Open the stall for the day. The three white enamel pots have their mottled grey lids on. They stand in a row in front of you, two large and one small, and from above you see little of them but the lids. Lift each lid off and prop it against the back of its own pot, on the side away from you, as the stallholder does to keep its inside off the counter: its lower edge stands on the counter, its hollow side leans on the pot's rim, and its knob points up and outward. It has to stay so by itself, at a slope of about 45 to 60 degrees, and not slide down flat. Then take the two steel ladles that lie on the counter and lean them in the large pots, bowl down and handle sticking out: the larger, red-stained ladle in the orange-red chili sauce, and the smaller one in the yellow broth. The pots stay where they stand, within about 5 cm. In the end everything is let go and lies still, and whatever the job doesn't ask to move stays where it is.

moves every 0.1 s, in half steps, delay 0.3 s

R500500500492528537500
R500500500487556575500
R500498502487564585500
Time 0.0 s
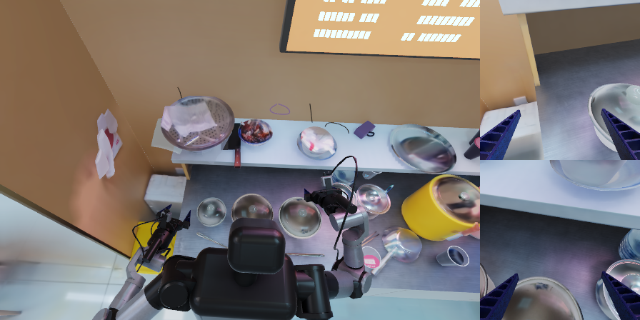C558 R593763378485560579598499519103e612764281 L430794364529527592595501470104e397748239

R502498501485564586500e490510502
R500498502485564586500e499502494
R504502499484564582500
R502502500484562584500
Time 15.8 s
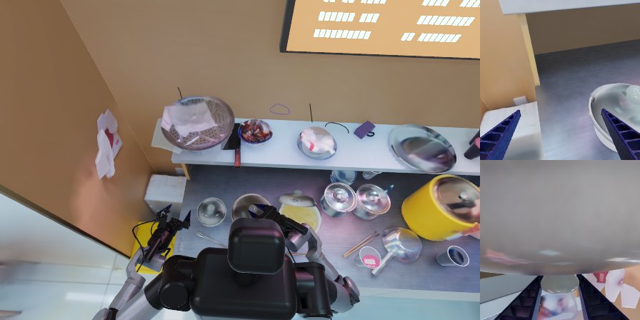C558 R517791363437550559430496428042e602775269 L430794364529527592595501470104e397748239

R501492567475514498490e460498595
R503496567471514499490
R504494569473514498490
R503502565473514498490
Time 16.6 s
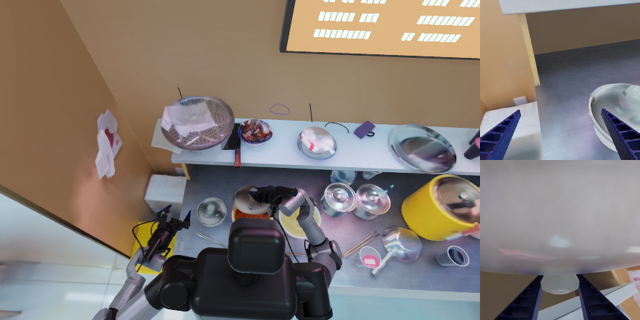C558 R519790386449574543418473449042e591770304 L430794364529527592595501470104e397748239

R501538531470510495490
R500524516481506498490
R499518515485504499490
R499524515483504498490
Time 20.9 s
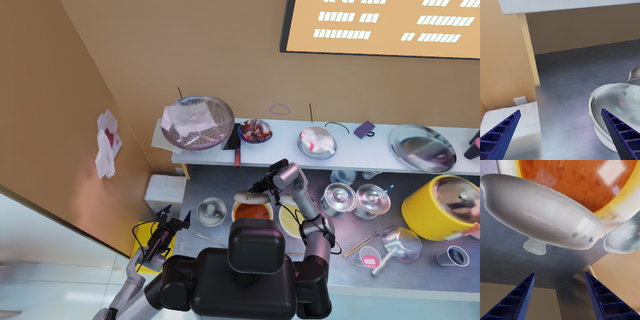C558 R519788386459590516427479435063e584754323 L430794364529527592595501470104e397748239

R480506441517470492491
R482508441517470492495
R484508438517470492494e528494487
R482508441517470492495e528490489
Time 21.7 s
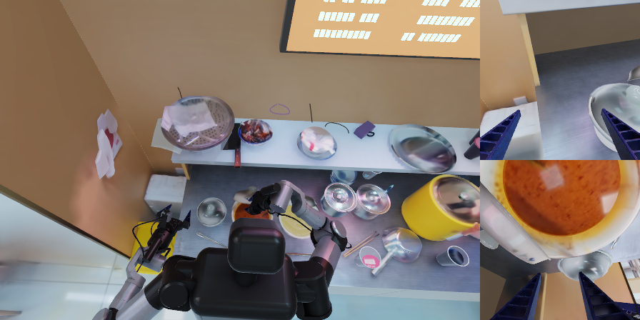C558 R512788363462590520460504408048e594753318 L430794364529527592595501470104e397748239

R493502477505488497500e512488499
R496504482505490497500e513486501
R496502482506492499500
R496500482506492499500
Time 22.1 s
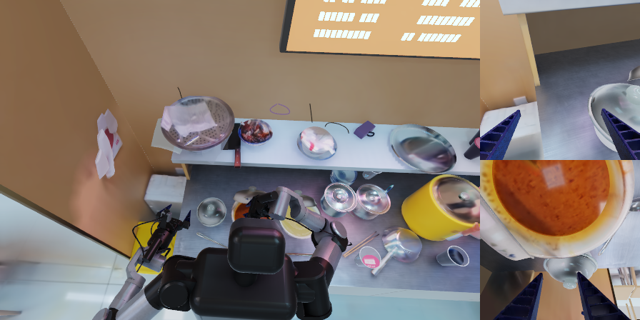C558 R510789356462590521471510405044e595754317 L430794364529527592595501470104e397748239

R497502486503494497500
R498502490503494497500
R498500490504494499500
R495500489504494499500
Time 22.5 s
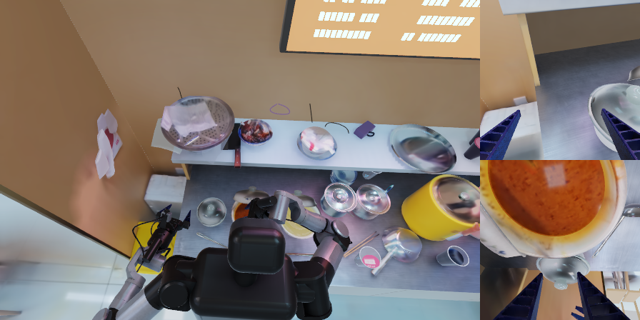C558 R509789353462590522477514404044e596752317 L430794364529527592595501470104e397748239

R498502490
R498500492
R499500496518456490500e510478508
R500500500536412477500e511466514
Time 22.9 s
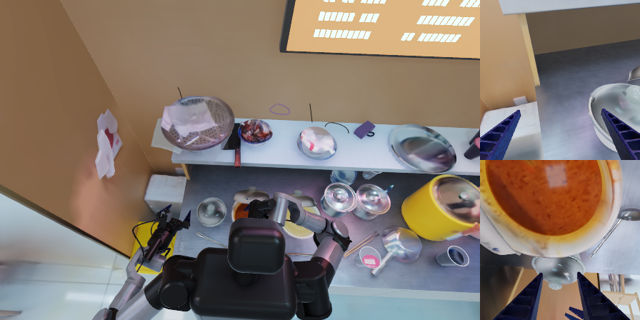C558 R508790351462590523481517403044e596752317 L430794364529527592595501470104e397748239

R503500505541406474500
R503500503542406476500
R502500501540406476500
R503500503540406476500
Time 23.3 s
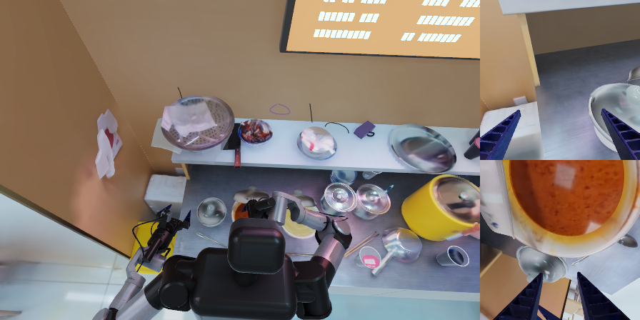C558 R508790350462590522526533409044e597748319 L430794364529527592595501470104e397748239

R501500504540404476500
R503500503541406474500e487486513
R501498504542406476500e487488513
R498498499540404476500
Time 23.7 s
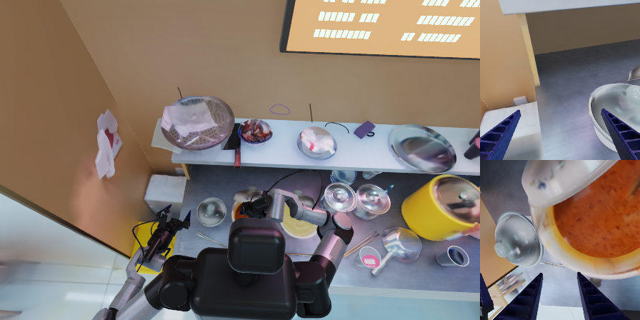C558 R508790350462590522583544466044e597742322 L430794364529527592595501470104e397748239

R500498500522448487500
R502500500503492497500
hold
hold
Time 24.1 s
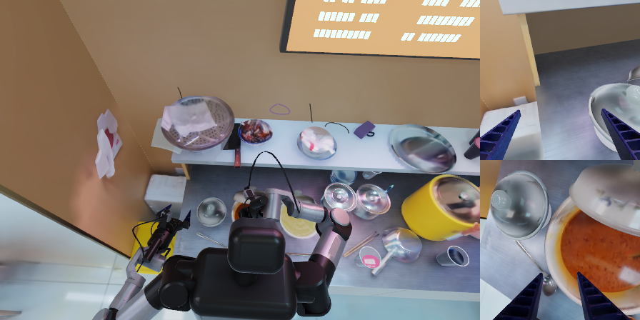C558 R508790350462590522589528537044e595738325 L430794364529527592595501470104e397748239

hold
L514494507493498489487
L528486514487496478487
L536476521486496476479
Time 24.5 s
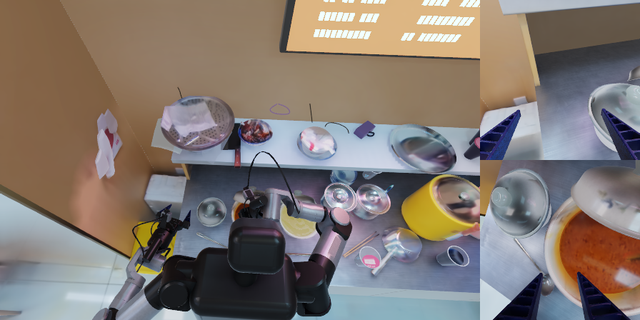C558 R508790350462590522588527538044e595738325 L430794364529527592595501470104e397748239

L536478521486496476485
L536478521486498476479
L533480519486498476485
L519486512480482447492
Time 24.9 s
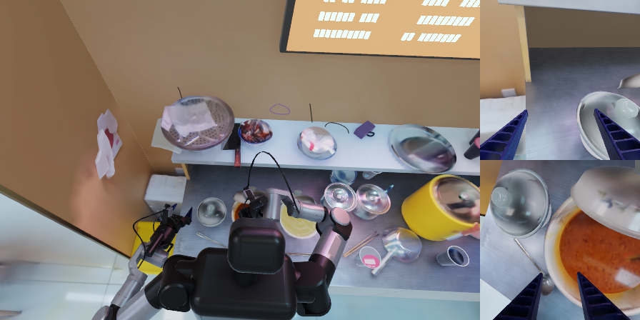C558 R508790350462590522588527538044e595738325 L435792366530532590595484474082e397750241

L507492504470468415500
L499496502466464405500
L495500503464462408500
L497500503464462408500
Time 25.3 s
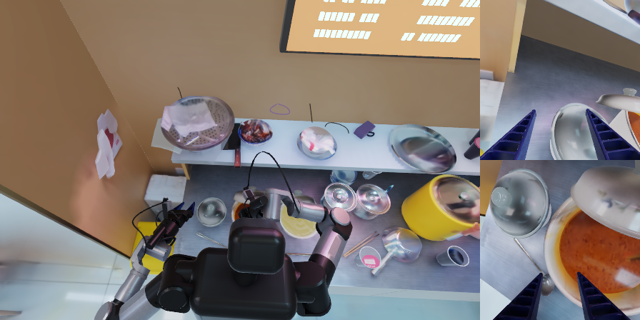C558 R508790350462590522588527538044e595738325 L441789369533534588585449488065e398755245

L497498503466462405500
L497498503466462407500
L497498503466464407500
L499496502466464405500
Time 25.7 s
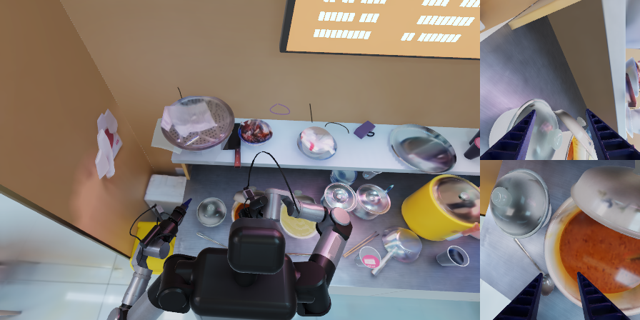C558 R508790350462590522588527538044e595738325 L441789369533535588528407526065e405763243

L497500503464462406500
L499498502466462407500
L499498502466462407500
L522502497472486443500
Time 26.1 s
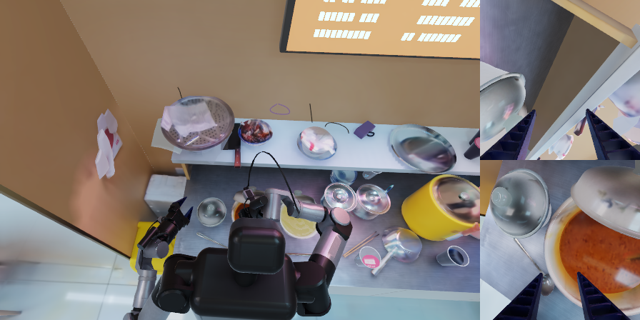C558 R508790350462590522588527538044e595738325 L440789369533535588452426547065e415771241

L546504494481510480500
L557506491483516488500
L559506490483516488500
L536504496490510492500e479496517
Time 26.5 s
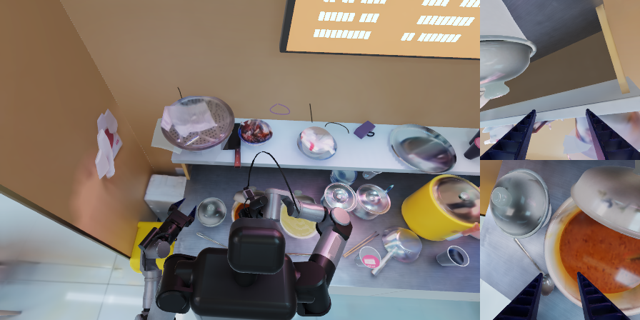C558 R508790350462590522588527538044e595738325 L443790368537537585416473548065e422776243

L530502497492510494500e481496517
L536508494488510493500
L534506496488510493500
L524502497493506496500
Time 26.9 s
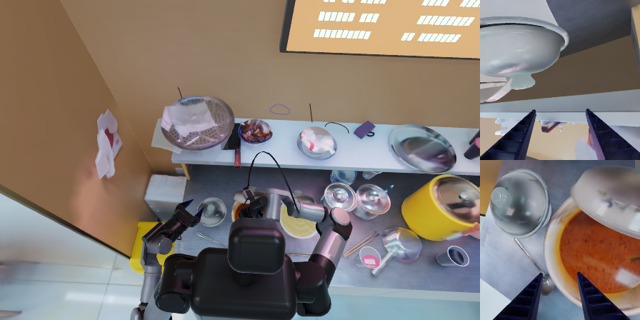C558 R508790350462590522588527538044e595738325 L453791367547542577420485558065e418776247

L518502498495504497500
L519502495495506495500
L518502498495506495500
L514504499495504497500
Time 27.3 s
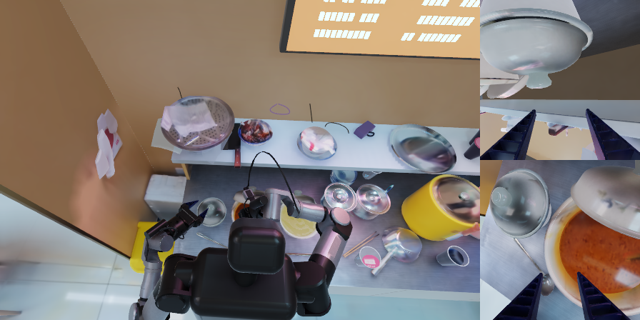C558 R508790350462590522588527538044e595738325 L458792366553545571422493563065e416776250

L514504497495504497500
L514504497495504497500
L514502499495504497500
L508500500
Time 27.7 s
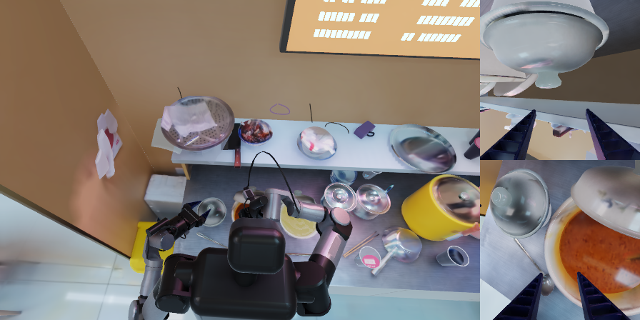C558 R508790350462590522588527538044e595738325 L462793365557546568424497565065e416777252

hold
hold
hold
L511518504
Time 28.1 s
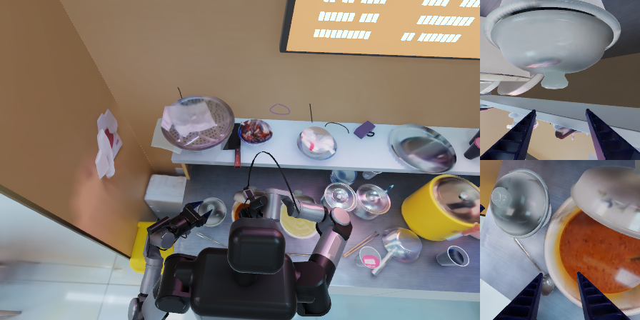C558 R508790350462590522588527538044e595738325 L464793365559547566426500567065e415777254

L520530506
L522530507
L516520507
L512516506
L508514506
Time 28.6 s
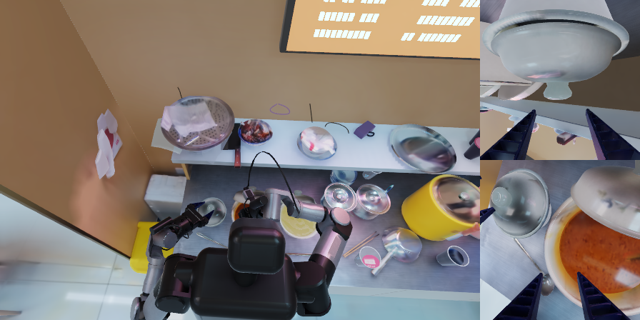C558 R508790350462590522588527538044e595738325 L466797366559547565426500567065e417778254

L506514507
L506512507
L506510507
L506510507
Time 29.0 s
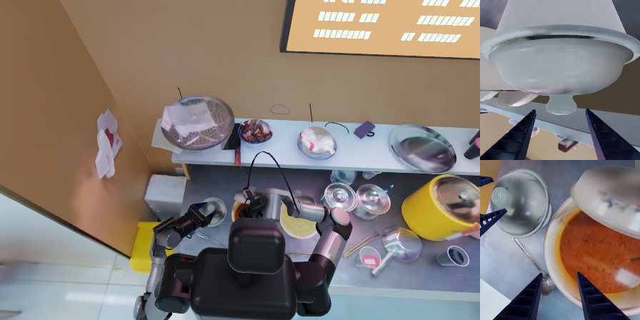C558 R508790350462590522588527538044e595738325 L468801367559547565426500567065e419780255

L506510507
L503508505
L502502501500500500460
L500500502500500500460
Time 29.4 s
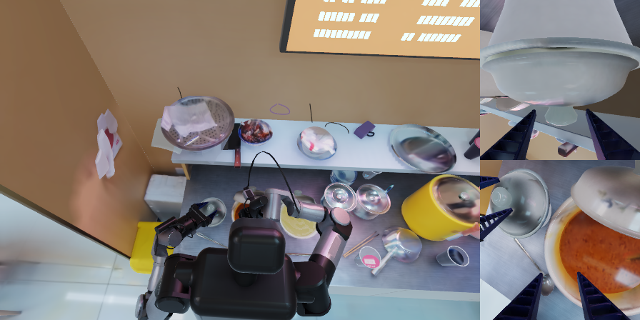C558 R508790350462590522588527538044e595738325 L469803368559547565426500567065e420780256

L502498501502500500460
L502500500502500500464
L500500500500500500464
L500500500500500500464
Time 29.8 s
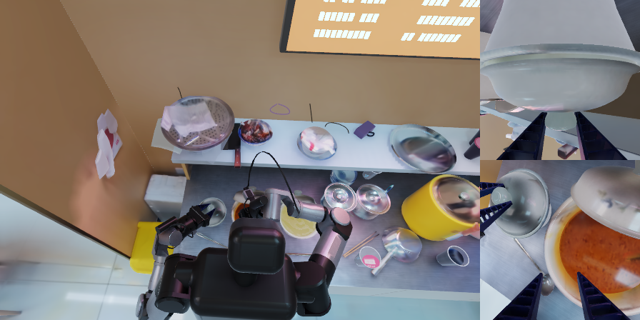C558 R508790350462590522588527538044e595738325 L469804368559547565426500567037e420781256

hold
hold
hold
hold
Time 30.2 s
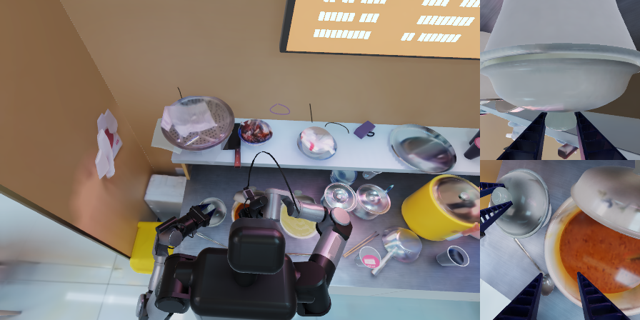C558 R508790350462590522588527538044e595738325 L469804368559547566426500567037e420781256

L499472504494498501490
L499446506488496501490
L502452528482492504490
L502480545475486508490
L506490552475484508490
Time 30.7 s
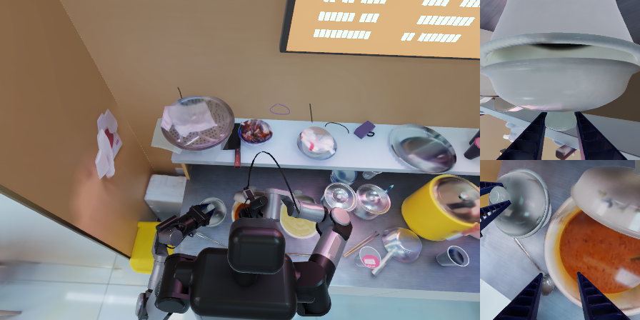C558 R508790350462590522588527538044e595738325 L469801369558550564425503566037e419781259

L506496552475484506490
L504502552473484506490
L504502552473482508490
L505506548471484509490
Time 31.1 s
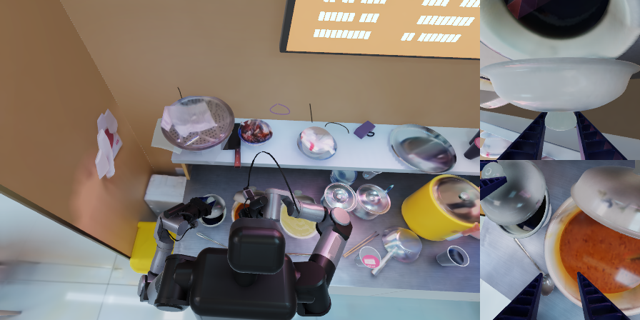C558 R508790350462590522588527538044e595738325 L469798377548564559417511555037e418782276

L504512544471486509490
L501520539469484509490
L502526534469486509490
L502532528470488511490
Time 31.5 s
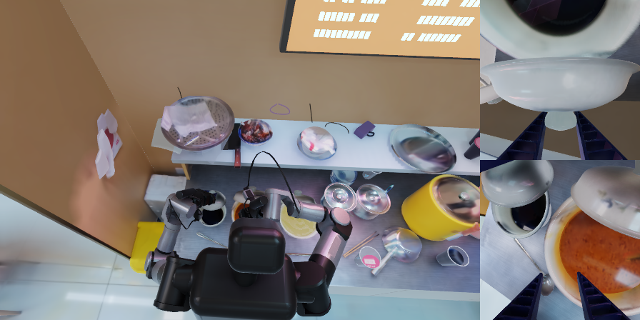C558 R508790350462590522588527538044e595738325 L469800387537579549410517541037e421779298

L501538522468488512490e516456568
L503524514481492506490e497464542
L496520511485494508490
L498526509481494506490
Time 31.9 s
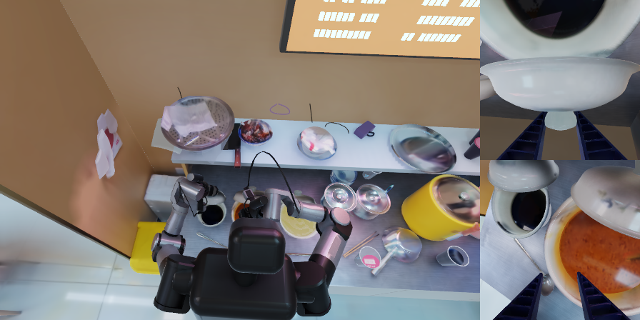C558 R508790350462590522588527538044e595738325 L469806393527590533405518527037e427772313

L500524510483494506490
L502518508487496505490
L502514501492498502490e495480515
L500514500e485484508
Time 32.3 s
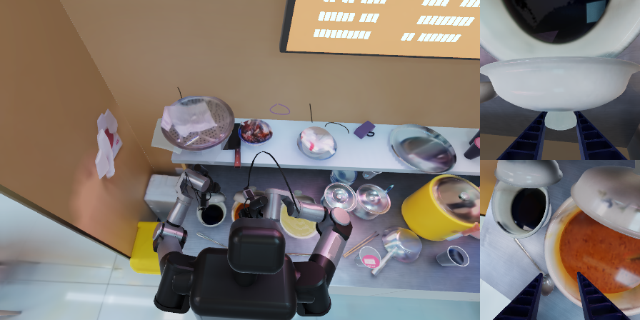C558 R508790350462590522588527538044e595738325 L469811396521595522403516520037e428766321

L494514499497498503490
L500512498
L502512500496500501490
L502514500
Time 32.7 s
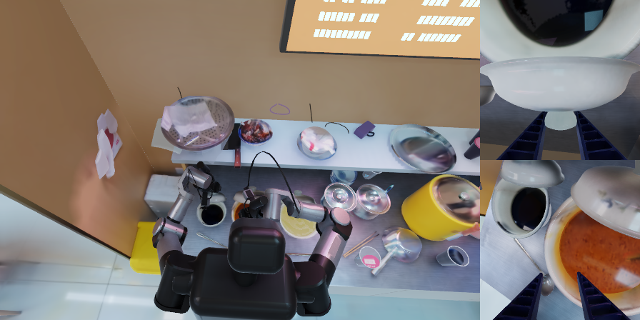C558 R508790350462590522588527538044e595738325 L469815396519597518403516518037e429763324

L502506500e491490504
Le488490503
hold
hold
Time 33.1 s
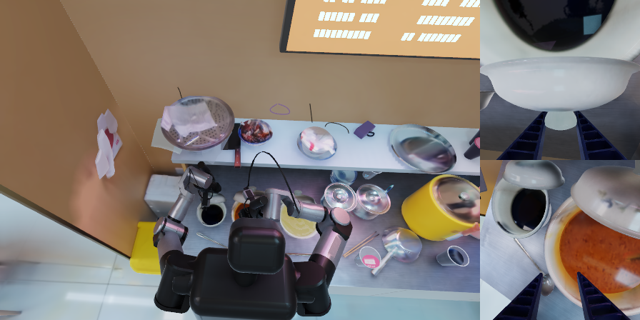C558 R508790350462590522588527538044e595738325 L469817396518597516403516517037e429763325

hold
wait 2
L500500500500500498528
L500500500500500500528
L498502500500498500523
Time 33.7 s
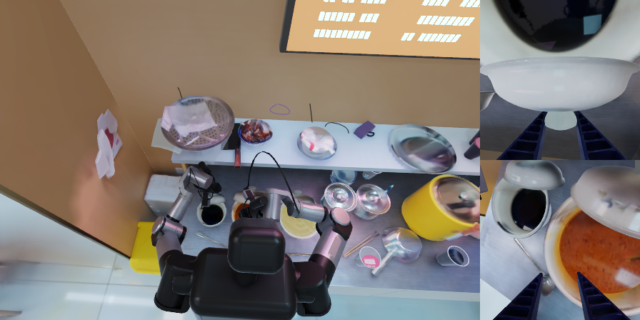C558 R508790350462590522588527538044e595738325 L469817396518597516403515517037e428762325

L498502500500500500506
hold
hold
hold
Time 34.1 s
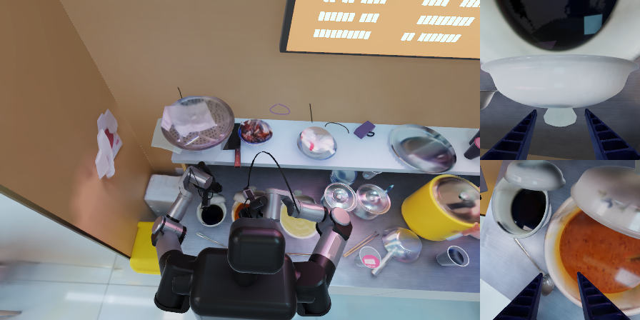C558 R508790350462590522588527538044e595738325 L469817396518597516403516517063e428762325

L492468494
L485434489
L478406493502504500500
L472398492502510500500
L458422489502510500500e446446504
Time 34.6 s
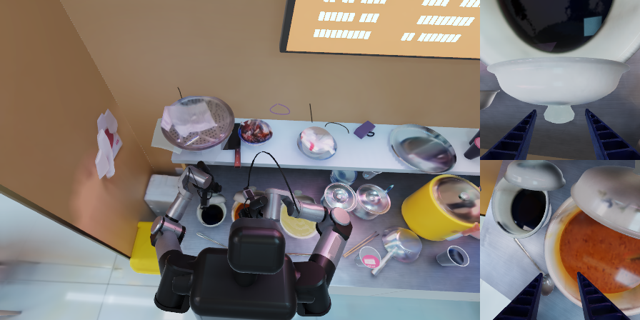C558 R508790350462590522588527538044e595738325 L468813395518597515403516517063e426760325

L449450485502508500500e434452491
L439478477501506504500
L440490473500506502500
L438494471500506500500
